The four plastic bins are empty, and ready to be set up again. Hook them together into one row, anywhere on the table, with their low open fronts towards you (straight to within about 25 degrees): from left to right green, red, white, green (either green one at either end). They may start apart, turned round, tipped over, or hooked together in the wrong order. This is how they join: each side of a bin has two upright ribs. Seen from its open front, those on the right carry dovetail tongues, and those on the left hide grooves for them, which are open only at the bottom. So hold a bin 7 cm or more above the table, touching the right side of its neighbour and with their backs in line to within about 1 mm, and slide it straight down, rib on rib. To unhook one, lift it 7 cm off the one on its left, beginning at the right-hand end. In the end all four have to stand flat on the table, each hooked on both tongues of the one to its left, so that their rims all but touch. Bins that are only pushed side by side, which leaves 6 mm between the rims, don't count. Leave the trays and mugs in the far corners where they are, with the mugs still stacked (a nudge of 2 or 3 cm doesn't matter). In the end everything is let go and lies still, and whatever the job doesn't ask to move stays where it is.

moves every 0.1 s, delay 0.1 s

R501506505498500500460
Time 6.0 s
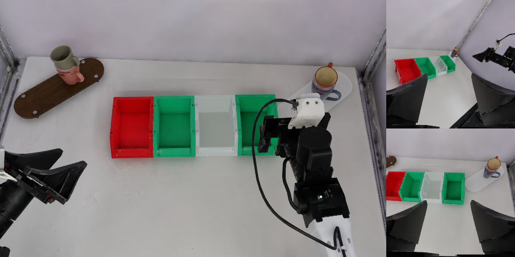C560 R547723380490528595599506509083 L437698349556486582569453445084

R503513511495500499460
R505524520491501499469
R507531527488501498500
R506524524490501498500
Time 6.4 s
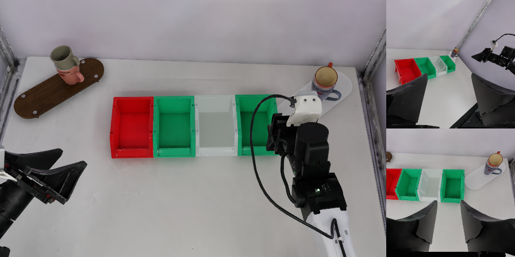C560 R548729384491535593600506507043 L437698349556486582569453445084

R506518525491500498500
R506514526492500498500
R507514529492500498500
R508521531490500498500
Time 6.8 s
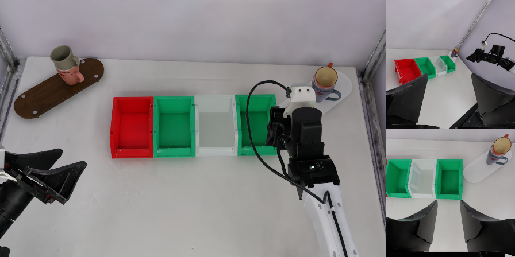C560 R551741392494549587600505504042 L437698349556486582569453445084

R507526530489500498500
R507523529489500498500
R508523530489500498500
R508523530489500497500
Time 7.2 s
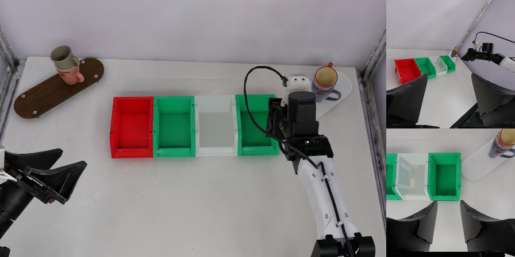C560 R553752401496561579600504502042 L437698349556486582569453445084

R508523529489500497500
R508526529488500497500
R509528528487500497500
R511526527488500497500
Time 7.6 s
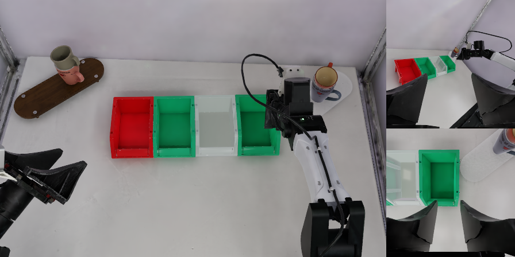C560 R554760410497570571600503502042 L437698349556486582569453445084

R511524523488500498500
R509520518490500498500
R508514514492500498500
R506510511493500498500
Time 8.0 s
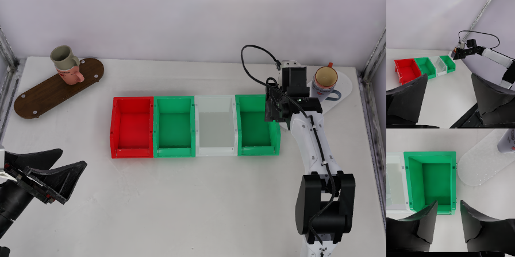C560 R556770417498578563600502501042 L437698349556486582569453445084

R506507509494500498500
R506504507496500498500
R506504505496500499500
R506503504497500499500
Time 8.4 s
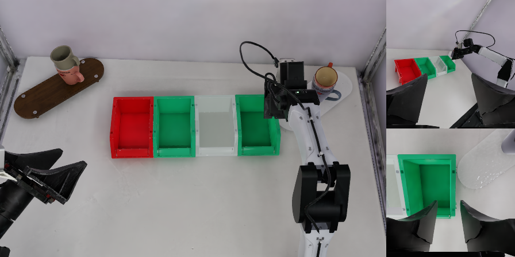C560 R557774420498582558600501501042 L437698349556486582569453445084

R506503506497500499500
R506504507497500499500
R505504507497500498500
R505502505
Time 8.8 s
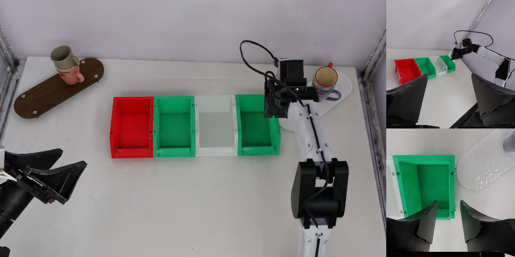C560 R557776422498583555600501501042 L437698349556486582569453445084

R505500502
R505497501
R505496502
R505495502
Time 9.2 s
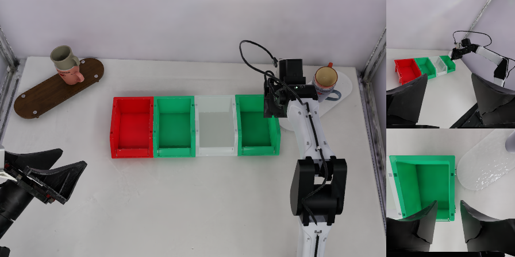C560 R557777422498584554600501501042 L437698349556486582569453445084

R505495503
R505496502
R504499501
R503502499
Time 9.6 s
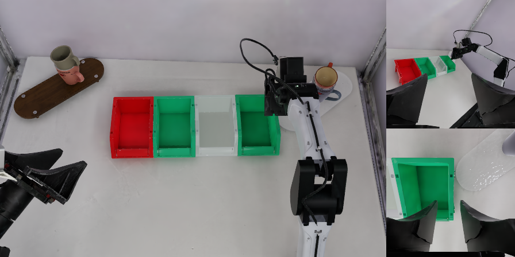C560 R558775423499584555600500501042 L437698349556486582569453445084

R501502499
hold
hold
hold
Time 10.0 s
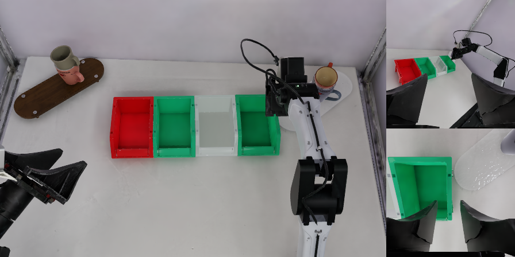C560 R559776422500584554600500501042 L437698349556486582569453445084

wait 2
R499505503
R499511505501500501500
R499521508
R499530511
R499535511
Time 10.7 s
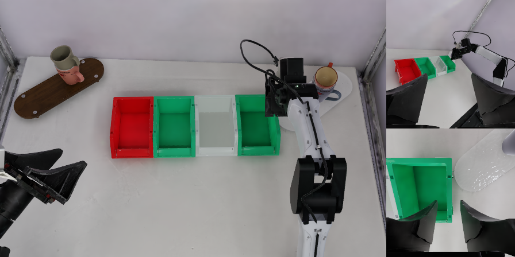C560 R559778424500584554600500501042 L437698349556486582569453445084

R499538510
R498531508
R498522508
R498513506503500501486
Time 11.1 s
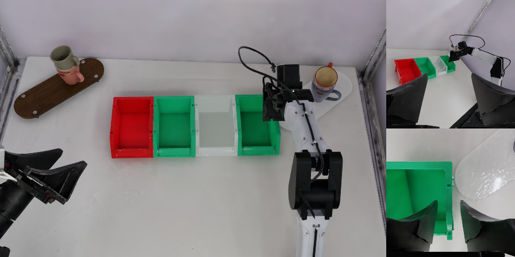C560 R559788426500585553600500501042 L437698349556486582569453445084

R499507504503500501486
R499506502502500501489
R499505500
R499504500
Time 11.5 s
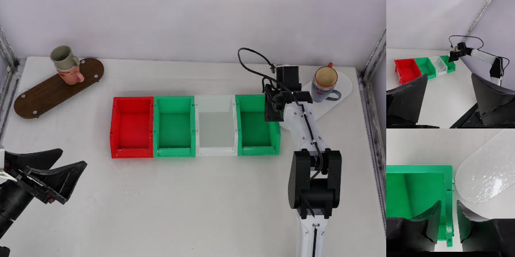C560 R559789427500584555600500501028 L437698349556486582569453445084

R499504499
R499503499500500501472
R499500500501500501472
R499498502501500501482
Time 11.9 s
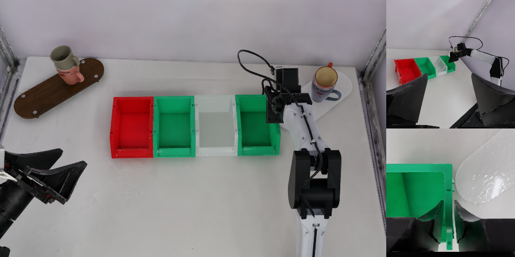C560 R558791427499584555600500501014 L437698349556486582569453445084

R501499500500500500491
R500499500500500500491
R500499500500500499491
R500494500
R500490500
R500481500
R500471500
R500462500
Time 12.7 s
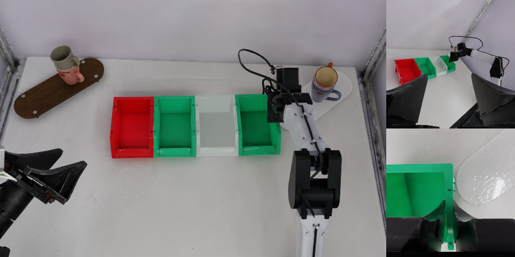C560 R558790427499584555600501501010 L437698349556486582569453445084

R500455501
R499452501
R499452501
R498454500
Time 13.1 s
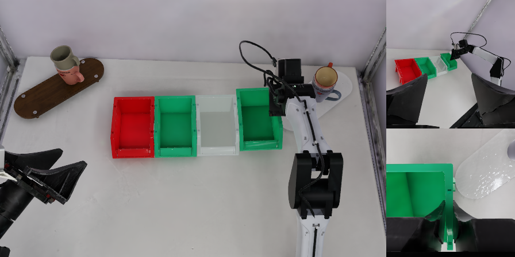C560 R558781427499584554600500501010 L437698349556486582569453445084

R498456499
R498465498
R498475497
R498489495
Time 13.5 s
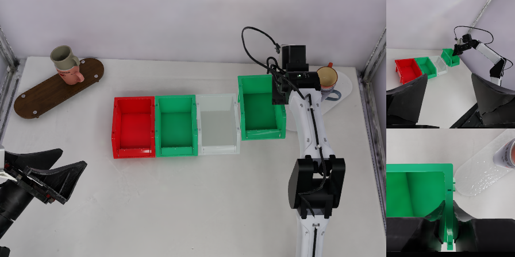C560 R559768428500582558600500501010 L437698349556486582569453445084

R497498494496500501491
R497500495497500501491
R497498498
R497496500
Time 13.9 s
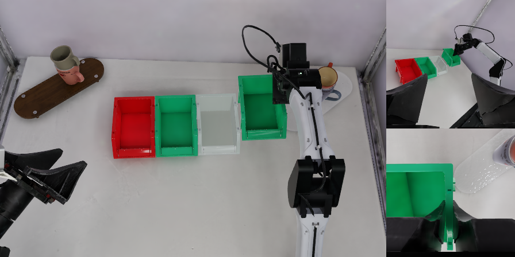C560 R559767427500583555600500501010 L437698349556486582569453445084

R497495500
R498495500
R498496500
R498498500
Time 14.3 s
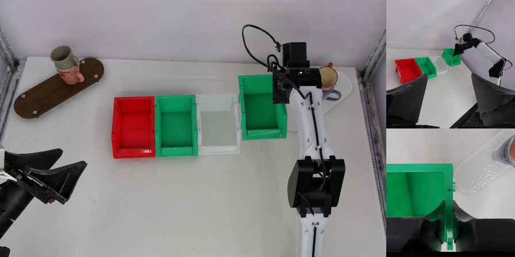C560 R559767427500584555600500501010 L437698349556486582569453445084

R498499500
hold
hold
hold
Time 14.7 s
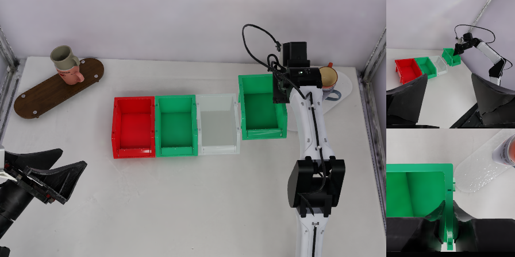C560 R559766427500584555600500501010 L437698349556486582569453445084

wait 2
R494498494
R488496488
R480493477500499501491
R471485468501497501491
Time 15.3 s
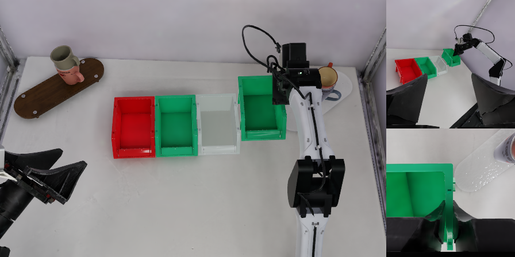C560 R557770425499586552600501499010 L437698349556486582569453445084

R469473469504496501491
R466474466504496500491
R467476469505497501491
R469481466504498501491
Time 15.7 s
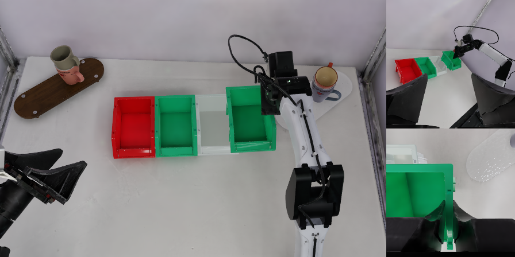C560 R548766416497586551600502504010 L437698349556486582569453445084

R469484466504499501491
R469486467505499501491
R469488467505499501491
R469491467505500501491
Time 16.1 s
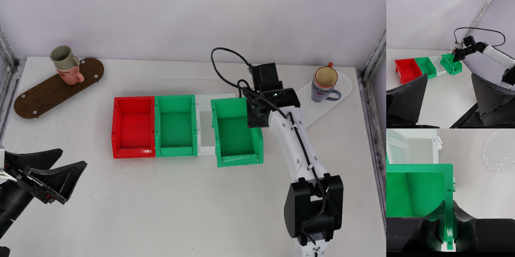C560 R538765405494586550600503507010 L437698349556486582569453445084

R469493468505500500491
R469495468505501500491
R469497469505501501491
R469498470505501501491
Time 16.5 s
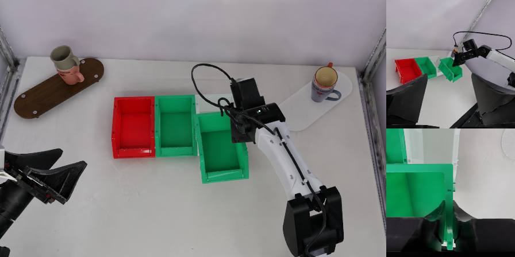C560 R527765395492586550599503510010 L437698349556486582569453445084

R470499471505501501491
R470501471505502501491
R469503471505502501491
R470504471505502501491
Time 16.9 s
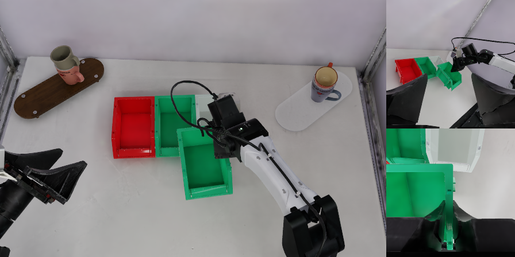C560 R515767385491586550599503512010 L437698349556486582569453445084

R470505473505502501491
R470506474505503501491
R471508475505503501491
R471510476505504501491
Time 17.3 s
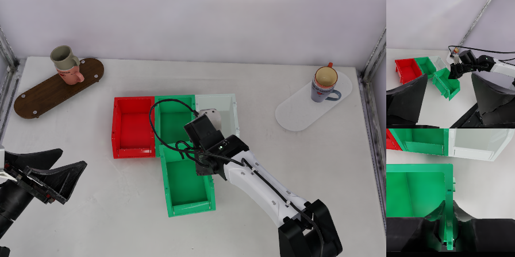C560 R502771375490586550599503514010 L437698349556486582569453445084

R472513476504504501491
R473515477504504501491
R473520478504504500491
R475525480503504499491
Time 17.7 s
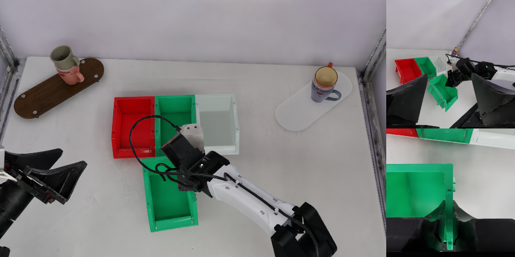C560 R493774368488585551599505515010 L437698349556486582569453445084

R478528482503504498491
R488524489502504498491
R494523493503504498491
R496520496503504499491
